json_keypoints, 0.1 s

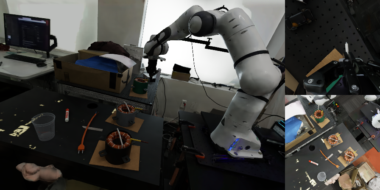R 437 -574 189, -8 -10 -99, -80 60 0, 6. Camera 406 577 572, 6 -90 -44, -98 -14 16
{"arm": {"points": [446.4, -561.6, 307.7, 447.1, -581.9, 188.7, 426.2, -566.4, 188.7]}}

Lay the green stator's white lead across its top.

{"arm": {"points": [453.3, -543.4, 325.4, 436.4, -570.6, 209.3, 423.2, -555.0, 209.4]}}
